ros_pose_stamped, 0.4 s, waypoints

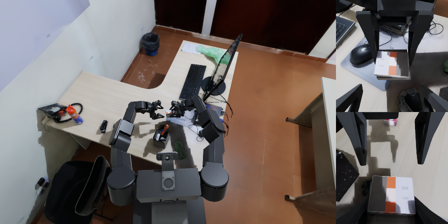R 567 -38 131, -4 81 -58, 100 5 -1, 53. L 566 22 150, 6 -82 -57, -100 -7 0, 73. Camera -189 3 1321, 54 -2 -84, -4 -100 -1
right_pose: {position: {x: 0.5669, y: -0.0380, z: 0.1314}, orientation: {x: -0.616, y: -0.643, z: -0.312, w: 0.332}}
right_gripper: {position: 0.0528}
left_pose: {position: {x: 0.5655, y: 0.0224, z: 0.1495}, orientation: {x: 0.648, y: -0.603, z: 0.340, w: 0.316}}
left_gripper: {position: 0.0727}

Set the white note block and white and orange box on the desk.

right_pose: {position: {x: 0.5698, y: -0.0390, z: 0.1335}, orientation: {x: -0.618, y: -0.642, z: -0.312, w: 0.330}}
right_gripper: {position: 0.0116}
left_pose: {position: {x: 0.5640, y: 0.0150, z: 0.1484}, orientation: {x: 0.647, y: -0.605, z: 0.337, w: 0.320}}
left_gripper: {position: 0.0740}
